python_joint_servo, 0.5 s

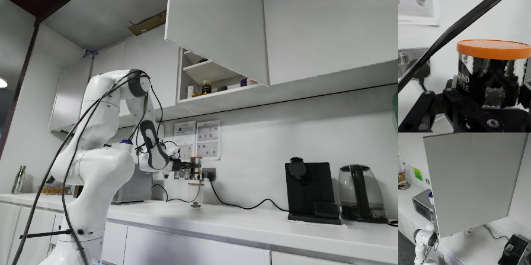R joints 16 -2 0 -133 -117 118 -42, 649 12 235, 81 -58 0, -58 -81 0, 73. Camera -357 -575 130, 83 48 26, 49 -87 3
arm.servo_j([0.287, -0.034, -0.002, -2.321, -2.045, 2.059, -0.729])
arm.gripper.move(0.073)

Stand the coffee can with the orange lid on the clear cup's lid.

arm.servo_j([0.287, 0.014, -0.001, -2.306, -2.057, 2.042, -0.698])
arm.gripper.move(0.033)
